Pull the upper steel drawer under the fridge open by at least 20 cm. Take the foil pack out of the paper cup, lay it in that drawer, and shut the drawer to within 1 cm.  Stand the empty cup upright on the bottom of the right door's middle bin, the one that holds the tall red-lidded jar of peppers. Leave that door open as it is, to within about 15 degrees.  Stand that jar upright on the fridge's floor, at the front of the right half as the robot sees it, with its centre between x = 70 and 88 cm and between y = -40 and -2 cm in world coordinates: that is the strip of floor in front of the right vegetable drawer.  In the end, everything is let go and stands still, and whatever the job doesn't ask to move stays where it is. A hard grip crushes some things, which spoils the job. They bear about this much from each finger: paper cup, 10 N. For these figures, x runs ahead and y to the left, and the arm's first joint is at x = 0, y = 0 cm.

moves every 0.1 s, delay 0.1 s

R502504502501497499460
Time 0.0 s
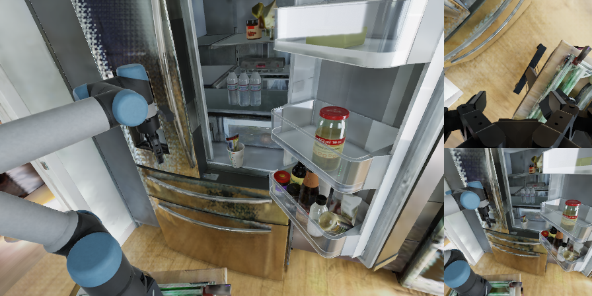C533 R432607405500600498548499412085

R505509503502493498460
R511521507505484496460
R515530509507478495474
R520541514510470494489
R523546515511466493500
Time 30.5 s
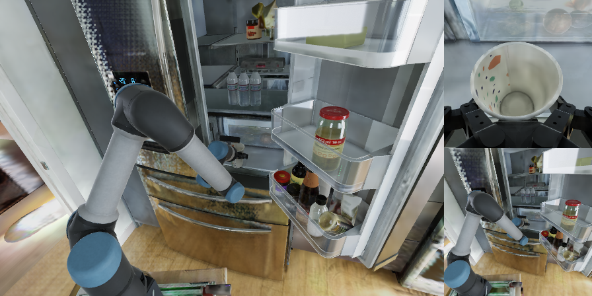C533 R501665481526564572594500466080

R500502502
hold
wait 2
R500498500
R500496500
R500490500
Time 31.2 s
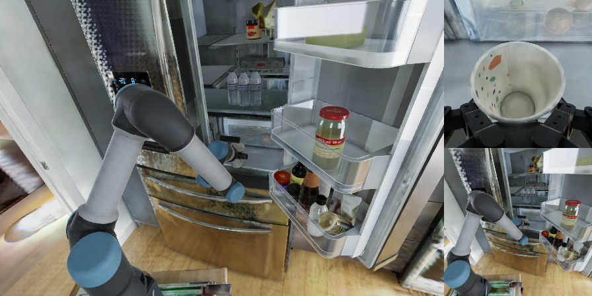C533 R501665481525564572594500467080

R500484500
R499472498
R498464496
R493452486500502500500
R490447478500504500500
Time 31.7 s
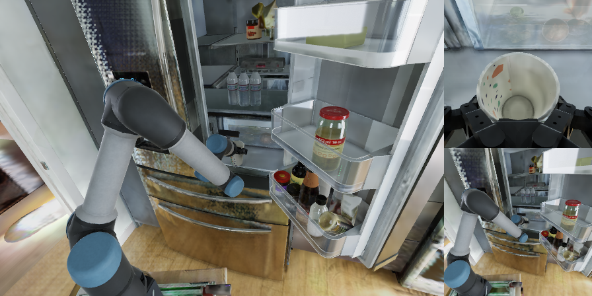C533 R501654480525564572594500466080

R484440465500506500500
R482438459500507499500
R483436452500509499500
R486437450501511499500
R496437448502513498500
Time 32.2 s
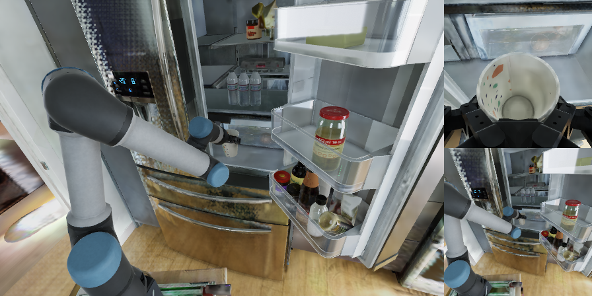C533 R494627462534564568589500455080

R504438447503514497500
R513439446503515497500
R517440445503515497500
R519439445503516497500
R520439445504516496500
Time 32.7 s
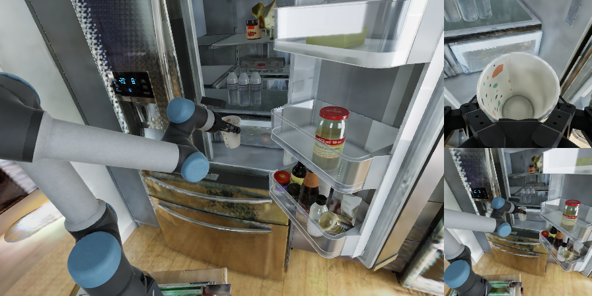C533 R499600439552560561577499436080

R519439445504516496500
R520439445504516496500
R520438445504516496500
R521438446504516496500
R525442445504516495500
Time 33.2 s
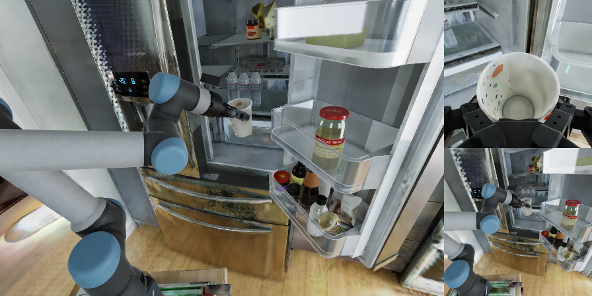C533 R509574415569553550559500419080

R530446445503516494500
R533456449503515494500
R533462454503513494500
R526475467502509496500
R519482477501507497500
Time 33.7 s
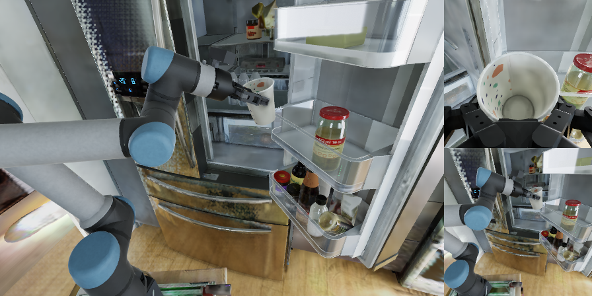C533 R523555394582545536540500409080

R509492490500503499500
R504496495
R500499498
hold
hold
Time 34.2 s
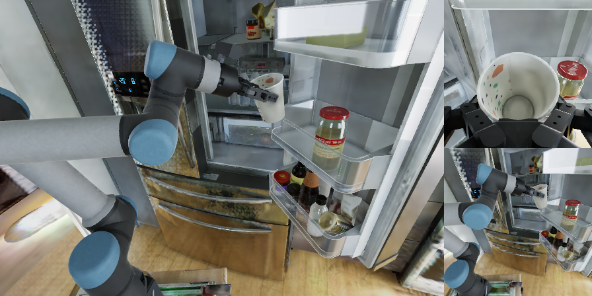C533 R526553391583544534538500407080

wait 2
R505499502
R511499504501500499500
R526499510501500498500
R536499514501500497500
R548500520501500497500
R551501521502501496500
R546511519
